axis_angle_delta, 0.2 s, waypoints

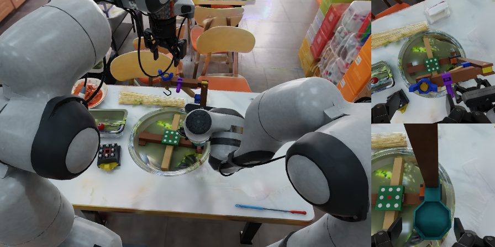R 468 -7 147, 50 -1 -86, -9 -100 -4, 80. L 556 118 447, 6 1 -100, -37 -93 -3, 74. Camera -120 -2 952, 63 5 -78, 8 -100 0

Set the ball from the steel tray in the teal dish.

right position: -1.1 -0.5 1.5; rotation: -1.00 0.04 0.01 1.5; gripper: 8.0
left position: 0.0 0.0 0.0; rotation: 0.37 0.16 0.91 0.1; gripper: 7.4
